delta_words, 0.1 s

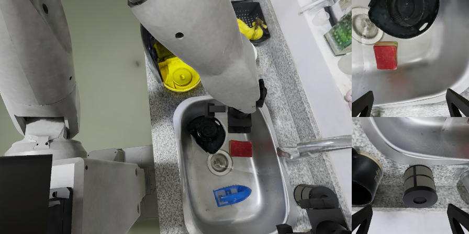R 372 517 -135, 34 94 4, -14 1 99, 88. L 210 585 172, 18 98 0, 5 -1 100, 85. Base. Camera 840, 0 96 29, 100 0 0

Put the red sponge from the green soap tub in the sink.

R tipaway 0 open 2 L left 4 up 12 away 2 tipaway 0 open 1 B500500500
